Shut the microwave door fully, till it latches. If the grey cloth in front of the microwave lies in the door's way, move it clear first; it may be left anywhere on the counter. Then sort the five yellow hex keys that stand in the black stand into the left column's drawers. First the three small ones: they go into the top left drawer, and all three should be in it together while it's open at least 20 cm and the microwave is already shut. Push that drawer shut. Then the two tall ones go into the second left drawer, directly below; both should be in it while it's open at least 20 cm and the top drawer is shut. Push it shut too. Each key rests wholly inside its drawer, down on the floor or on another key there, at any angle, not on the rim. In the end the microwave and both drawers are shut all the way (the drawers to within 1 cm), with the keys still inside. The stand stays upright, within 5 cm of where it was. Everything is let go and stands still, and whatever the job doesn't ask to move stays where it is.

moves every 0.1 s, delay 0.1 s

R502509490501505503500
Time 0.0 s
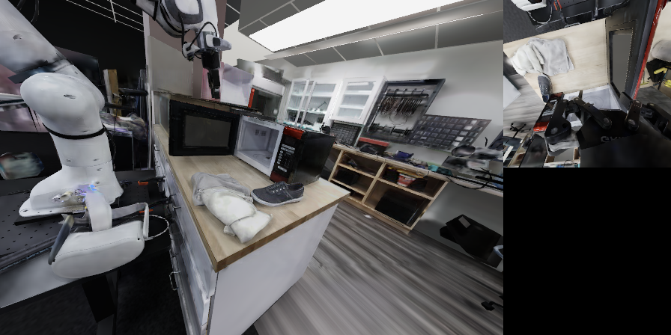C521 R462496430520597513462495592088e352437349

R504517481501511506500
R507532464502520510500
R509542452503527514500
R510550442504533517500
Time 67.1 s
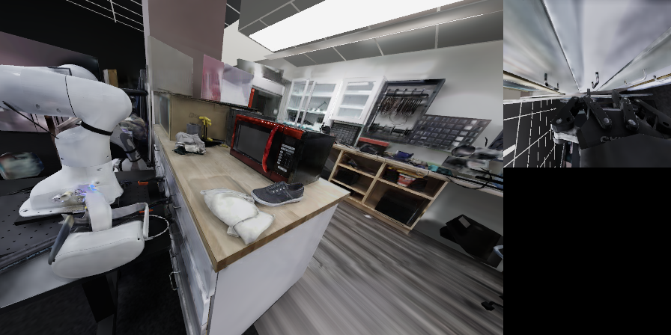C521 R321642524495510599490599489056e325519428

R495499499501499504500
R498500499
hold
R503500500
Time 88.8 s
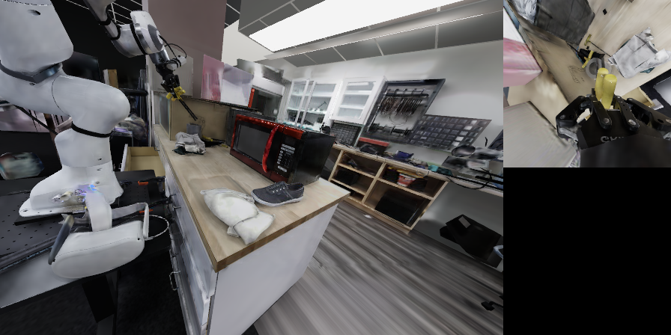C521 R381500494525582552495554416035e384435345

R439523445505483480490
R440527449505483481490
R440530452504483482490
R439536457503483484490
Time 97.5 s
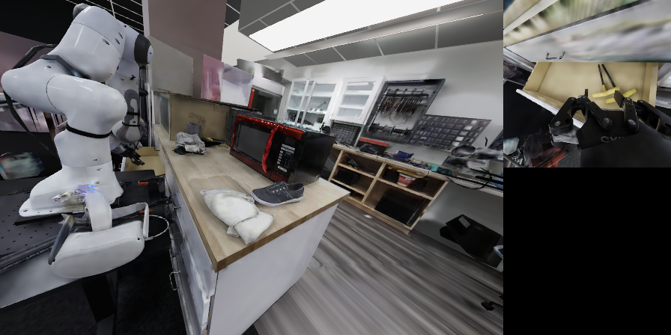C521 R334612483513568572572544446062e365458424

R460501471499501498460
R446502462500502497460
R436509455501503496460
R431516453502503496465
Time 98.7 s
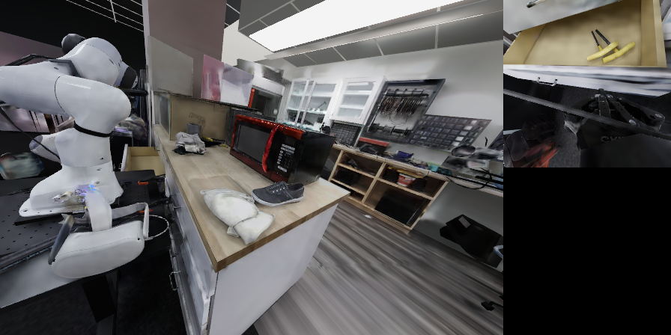C521 R306639461527572564568533435000e342484433

R516508520505501498500
R518500521506500498500
R521496522505499498500
R527496525505500498500
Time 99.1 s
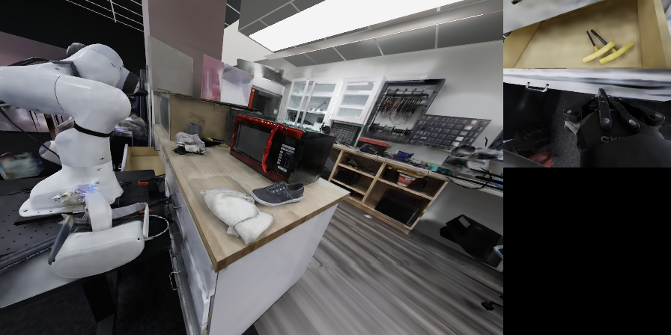C521 R310642464529571564567532434000e343489435

R541496535505501497500
R554495543505502496500
R565494551505503495500
R573492555505503495500
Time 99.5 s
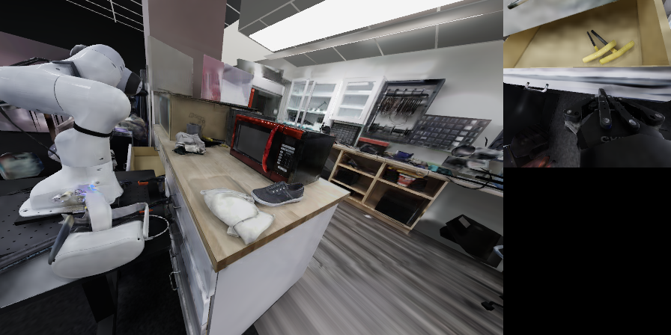C521 R318643471531569565567532433000e346489436

R576491557505503494500
R576491556505503494500
R570490552504503494500
R563490547504502495500
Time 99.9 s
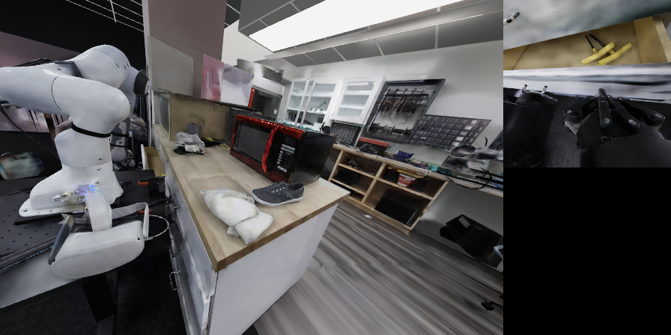C521 R338643486538566565565531431000e354488439

R549490537504501496500
R537490529503500497500
R527491523503499498500
R520492520502498499500
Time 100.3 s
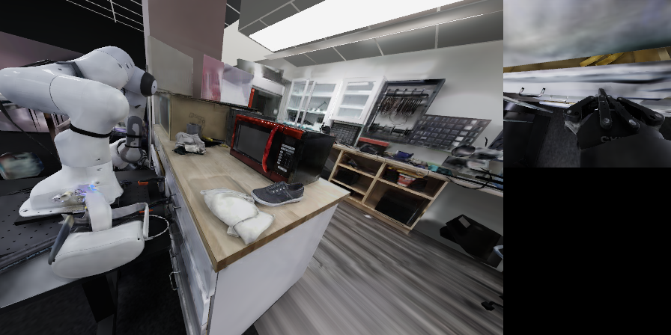C521 R353643495543563564564529429000e359489441

R516492518502498499500
R516492518502498499500
R513492515502498499500
R510492513503498499500
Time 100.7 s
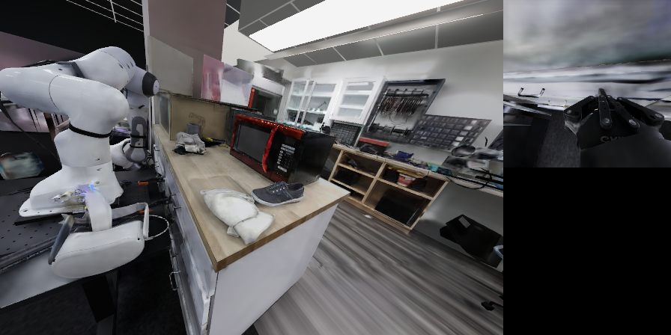C521 R356643498543564564564529429000e361489441

R508491511503498499500
R508491511503498499500
R508491511503498499500
R508491511503498499500
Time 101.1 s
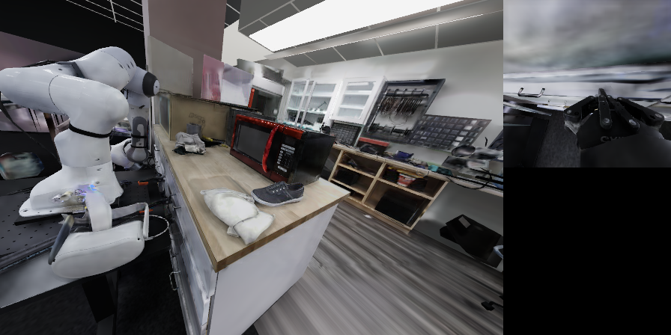C521 R356643498542564564564529429000e361489441

R508491510503499499500
R508491510503500499500
R493493497503500499540
R477496484503500499540
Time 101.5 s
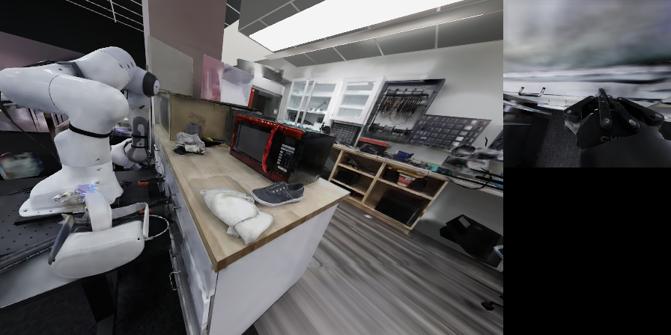C521 R356643498542564565565529429003e361489441

R463486473503500499540
R450477462503500498540
R452473462503500498539
R461469467503499498531
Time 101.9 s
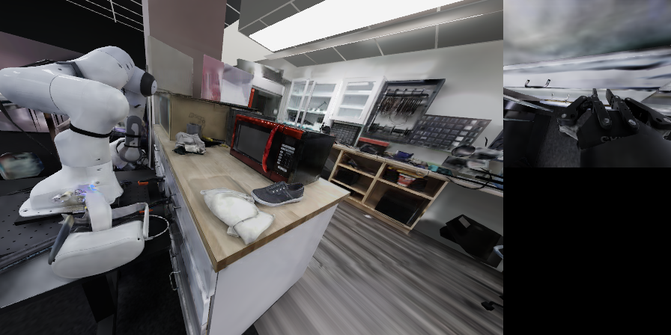C521 R344642491542564564564529429037e357488440

R479473478503499498522
R494478487503500498513
R503483492503501498505
R505487494503501498500
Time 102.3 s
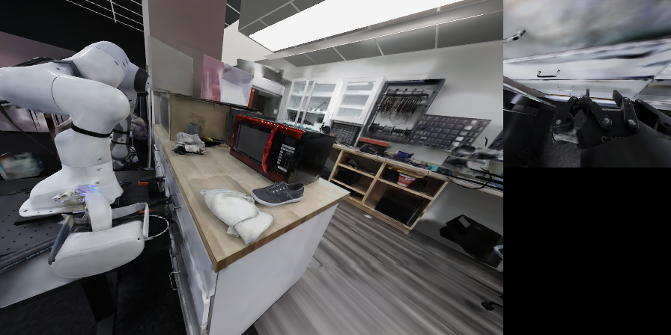C521 R338638487541564565566529430059e353485437

R504488493503501498500
R504489493502501498500
R502490494
R499492496
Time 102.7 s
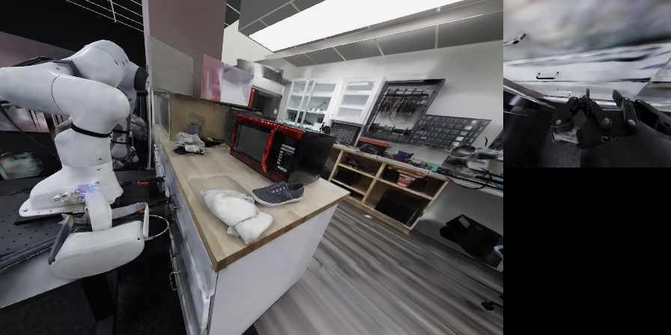C521 R340636486542563565565529430059e353484437

R497494498
R497497499
R498500500
hold
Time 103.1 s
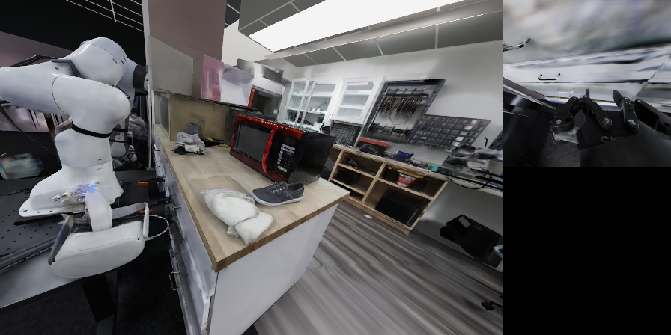C521 R339634485542562566566529431059e352482436

R500502501
R501503501
R501503501
R501503501
R501503501
R501503501
R501503501
R501503501
R500503501
R500502501
R499502500
R499502500
R499502500
R499502500
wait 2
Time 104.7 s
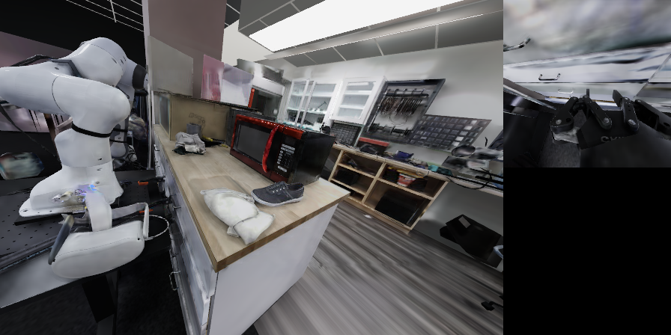C521 R339635486543562566565530430059e352482436

hold
hold
hold
hold
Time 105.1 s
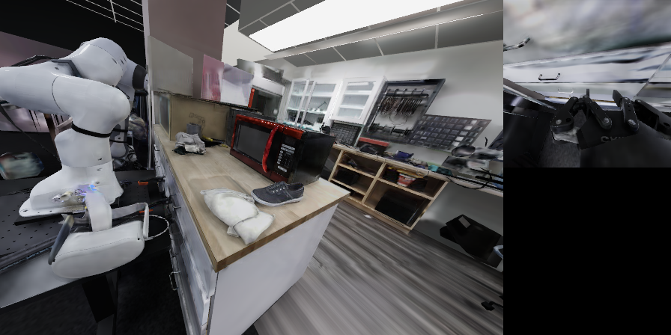C521 R339635486543562566565530430059e352482436

hold
hold
hold
hold
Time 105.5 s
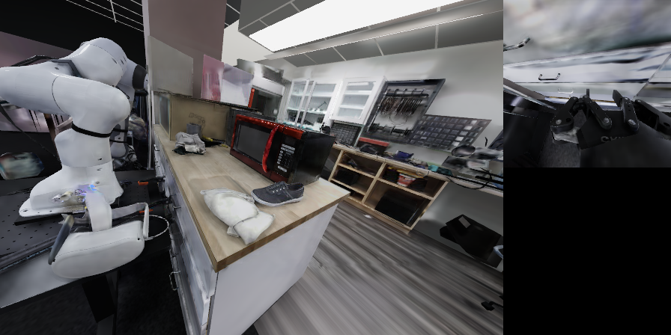C521 R339635486543562566565530430059e352482436

done
